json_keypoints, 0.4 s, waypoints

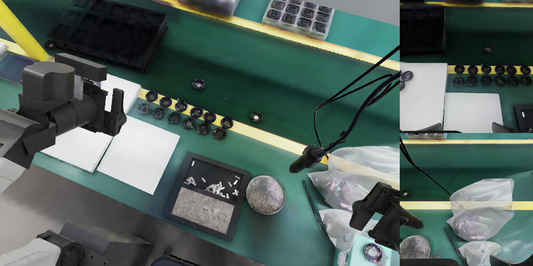R 340 -303 227, 74 1 -67, 1 -100 0, 73. L 335 307 222, 73 0 -69, 1 -100 1, 73. Camera 151 -3 762, 38 16 -91, 38 -93 0
{"right": {"points": [250.3, -304.0, 307.1, 339.0, -256.3, 227.0, 340.0, -349.3, 226.7]}, "left": {"points": [247.7, 306.2, 304.7, 335.6, 260.0, 222.7, 334.2, 353.2, 221.7]}}

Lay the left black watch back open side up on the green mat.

{"right": {"points": [250.3, -304.0, 307.1, 339.0, -256.0, 227.0, 340.0, -349.6, 226.7]}, "left": {"points": [287.9, 292.0, 281.6, 375.0, 243.6, 199.9, 375.6, 337.4, 199.0]}}
